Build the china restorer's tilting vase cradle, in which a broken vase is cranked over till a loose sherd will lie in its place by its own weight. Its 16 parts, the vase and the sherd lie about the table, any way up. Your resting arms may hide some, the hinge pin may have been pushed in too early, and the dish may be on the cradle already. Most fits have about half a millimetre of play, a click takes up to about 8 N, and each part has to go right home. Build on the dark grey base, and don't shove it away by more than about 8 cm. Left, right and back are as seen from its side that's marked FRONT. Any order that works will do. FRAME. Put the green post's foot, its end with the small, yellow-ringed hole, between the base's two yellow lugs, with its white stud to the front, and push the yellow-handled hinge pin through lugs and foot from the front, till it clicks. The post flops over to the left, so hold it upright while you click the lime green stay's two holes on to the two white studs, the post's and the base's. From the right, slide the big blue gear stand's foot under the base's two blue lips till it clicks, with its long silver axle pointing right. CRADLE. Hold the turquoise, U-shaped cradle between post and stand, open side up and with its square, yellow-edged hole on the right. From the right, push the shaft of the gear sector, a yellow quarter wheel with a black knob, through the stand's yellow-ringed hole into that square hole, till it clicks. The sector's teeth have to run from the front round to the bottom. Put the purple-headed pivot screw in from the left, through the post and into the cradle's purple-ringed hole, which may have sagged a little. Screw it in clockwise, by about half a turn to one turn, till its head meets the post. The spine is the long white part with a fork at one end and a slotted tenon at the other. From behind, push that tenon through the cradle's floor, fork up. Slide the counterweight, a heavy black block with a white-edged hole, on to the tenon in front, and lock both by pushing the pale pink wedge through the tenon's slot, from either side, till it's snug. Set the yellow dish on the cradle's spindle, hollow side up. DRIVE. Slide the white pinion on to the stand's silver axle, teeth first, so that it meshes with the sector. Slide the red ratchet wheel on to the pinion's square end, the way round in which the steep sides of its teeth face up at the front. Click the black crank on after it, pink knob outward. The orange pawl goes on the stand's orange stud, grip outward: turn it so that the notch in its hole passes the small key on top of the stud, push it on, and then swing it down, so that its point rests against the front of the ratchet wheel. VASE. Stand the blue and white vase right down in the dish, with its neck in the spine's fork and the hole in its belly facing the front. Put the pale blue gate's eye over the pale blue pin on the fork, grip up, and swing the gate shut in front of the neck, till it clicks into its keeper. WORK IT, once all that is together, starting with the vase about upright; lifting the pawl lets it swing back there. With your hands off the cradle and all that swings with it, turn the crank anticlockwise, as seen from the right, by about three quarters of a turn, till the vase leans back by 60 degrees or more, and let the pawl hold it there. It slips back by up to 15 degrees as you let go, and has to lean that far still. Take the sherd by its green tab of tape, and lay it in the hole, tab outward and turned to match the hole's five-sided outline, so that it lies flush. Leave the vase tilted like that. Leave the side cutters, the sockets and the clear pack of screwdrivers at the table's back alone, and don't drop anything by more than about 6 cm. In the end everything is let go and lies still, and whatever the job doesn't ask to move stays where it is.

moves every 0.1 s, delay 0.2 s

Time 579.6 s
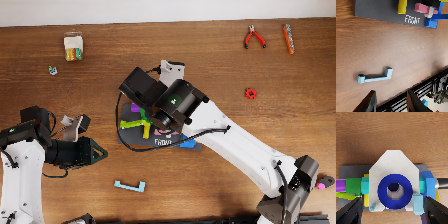C569 R503669323506585553599499489061 L459692291560579508579439505030

L522500473492511521500
L522503474496510522500
L522505475499509523500
L511504484501503517500
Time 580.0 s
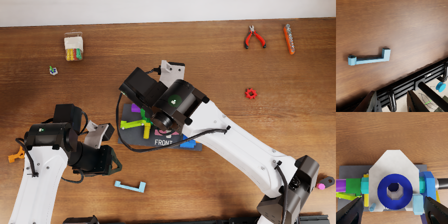C569 R503670323507585553599499489061 L469692282547588491588452495030

L510508485503501517500
L513511484506503519500
L518515481509505521500
L514519485512502523500
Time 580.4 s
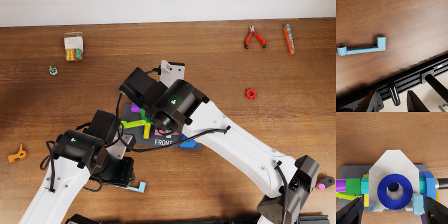C569 R503670323507585552599499489061 L478692275531594487592467482030

L503528503510496523500
L493535518508491522500
L487539525506490521500
L486527516505494516500
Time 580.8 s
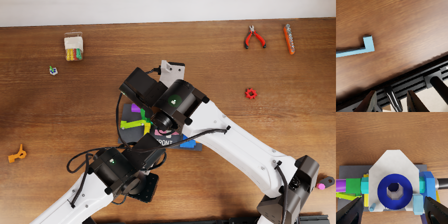C569 R503670323507585552599499489061 L487697271515599493594484470030

L487524507504496511500
L489524502503498508500
L489526499502498507500
L489524498501499507500
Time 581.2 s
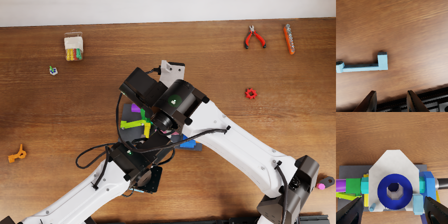C569 R503670323507585552599499489061 L486705277505600497597495476030

L490520498501499506500
L490517499501499506500
L490516499501499506500
L491516499501499506500
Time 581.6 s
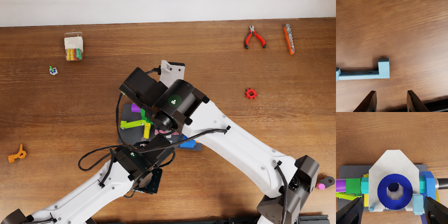C569 R503670323507585552599499489061 L486710277503600498597496477030

L491516498501499506500
L490515498501499505500
L490512498501500505500
L490509498501500505500
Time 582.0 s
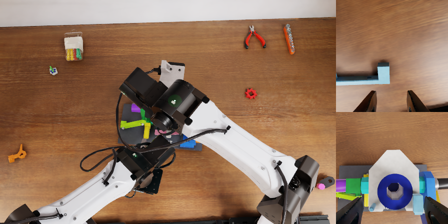C569 R503670323507585552599499489061 L486714277503600498597497477030

L491507499501500505500
L491507499501500505500
L491507499501500505500
L491507499501500505500
L493505499501500504500
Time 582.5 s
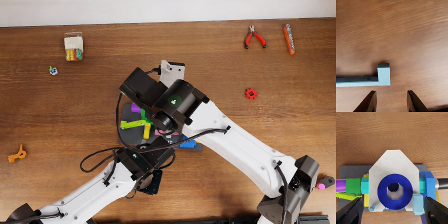C569 R503670323507585552599499489061 L485715276502600498597497477030

L496503500501500503500
L498501500
hold
hold
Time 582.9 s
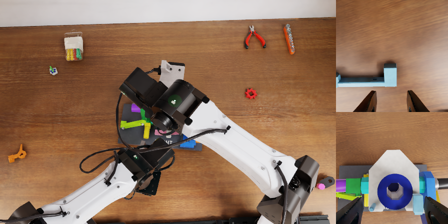C569 R503670323507585552599499489061 L484716276498600498597501477030

hold
hold
L500506499502499499500
L500512499504500498500
